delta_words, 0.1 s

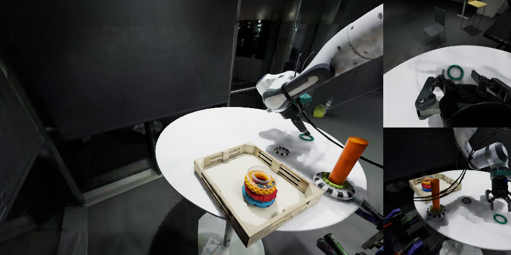R 557 399 666, 68 69 -23, -31 -1 -95, 82. Camera 445, -2 48 88, 100 4 0

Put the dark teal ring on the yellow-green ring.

R right 18 down 31 near 5 tipaway 1 open 1
